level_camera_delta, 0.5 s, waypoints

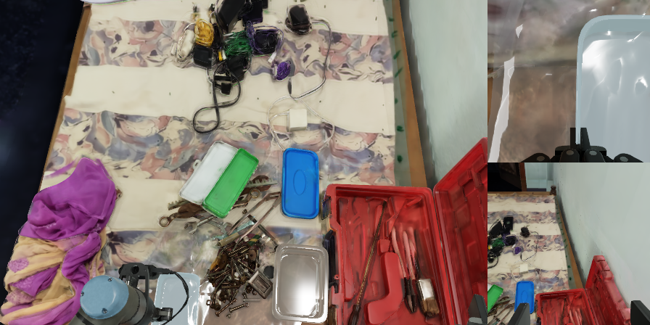R 261 429 53, 24 57 79, 97 -10 -22, 88. L -211 1130 130, 15 99 2, 99 -15 -6, 3. Camera 1160, 0 90 43, 100 0 0

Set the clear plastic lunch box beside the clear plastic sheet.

L500500500500500500519
